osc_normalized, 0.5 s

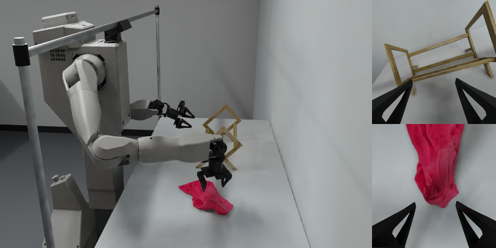R 601 -349 111, -6 17 -98, 90 44 1, 89. L 450 253 188, 93 0 -37, -12 -94 -31, 89. Camera 633 -1752 908, -10 93 -34, 99 11 0

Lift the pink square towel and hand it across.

[0.003, 0.014, -0.024, -0.021, 0.021, 0.029, -0.98, 0.000, 0.000, 0.000, 0.000, 0.000, 0.000, -0.98]
